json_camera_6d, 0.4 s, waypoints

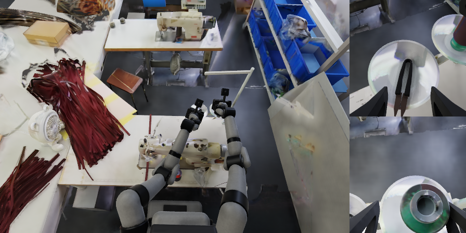R 295 -88 1198, 9 -29 95, 99 13 -5, 66. L 149 -30 1179, 36 -31 88, 89 39 -23, 44. Camera 1270, 2 -50 -87
{"right": {"position": [0.295, -0.088, 1.198], "rotation": [0.112, -0.947, -0.302, 0.990, 0.132, -0.049], "gripper": 0.066}, "left": {"position": [0.149, -0.030, 1.179], "rotation": [0.276, -0.867, -0.416, 0.892, 0.392, -0.225], "gripper": 0.044}}

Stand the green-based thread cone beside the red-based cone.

{"right": {"position": [0.304, -0.088, 1.194], "rotation": [0.122, -0.943, -0.309, 0.986, 0.150, -0.069], "gripper": 0.067}, "left": {"position": [0.149, -0.031, 1.178], "rotation": [0.278, -0.862, -0.424, 0.892, 0.396, -0.220], "gripper": 0.044}}
